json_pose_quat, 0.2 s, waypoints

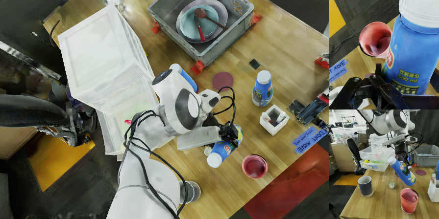R 583 -116 148, -40 -43 -81, -20 90 -38, 66. Camera 467 -203 979, 26 35 -90, 11 -94 -33
{"arm": {"position": [0.583, -0.116, 0.148], "rotation": [0.225, 0.056, -0.949, 0.213], "gripper": 0.066}}

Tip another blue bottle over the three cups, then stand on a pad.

{"arm": {"position": [0.572, -0.109, 0.152], "rotation": [0.363, 0.157, -0.902, 0.174], "gripper": 0.026}}
